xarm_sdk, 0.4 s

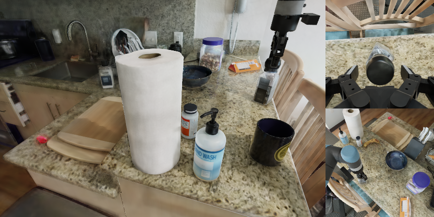R 570 -42 168, 0 0 -100, -64 76 0, 78. Camera 163 613 386, 77 -37 -53, -45 -89 -3
arm.set_servo_cartesian([570.2, -42.1, 167.9, 179.9, 0.3, -139.9])
arm.set_gripper_position(777)

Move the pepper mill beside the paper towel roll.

arm.set_servo_cartesian([569.3, -40.8, 154.6, 179.8, 0.2, -139.8])
arm.set_gripper_position(379)
